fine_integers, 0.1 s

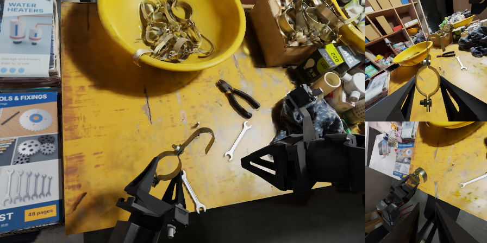R 469 -76 234, 27 54 -80, 24 -84 -49, 30. L 492 53 146, 85 -52 -12, -52 -77 -37, 50. Camera 423 126 604, 32 -25 -92, -20 -96 19
46946,-7588,23422,-25395,-2106,-4393,2968,49209,5350,14640,20268,-10125,20074,4977

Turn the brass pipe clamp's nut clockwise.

46610,-7047,23544,-25199,-2229,-4371,3010,50470,8226,12689,21874,-9089,18650,771
